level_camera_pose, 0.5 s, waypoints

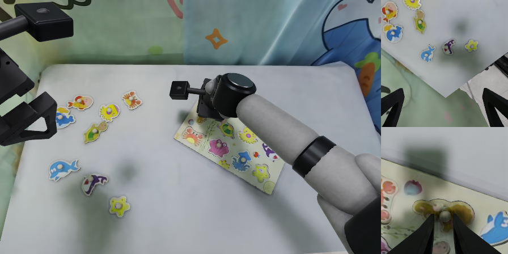R 77 582 284, -13 99 7, 16 -5 99, 20. L -203 291 137, 3 100 -1, 75 -3 -66, 89. Camera 607, 6 93 38, 100 -6 0
R519646321487599507516495599020 L449573284503600499575497434089

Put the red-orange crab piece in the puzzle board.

R507638323476597510521495598028
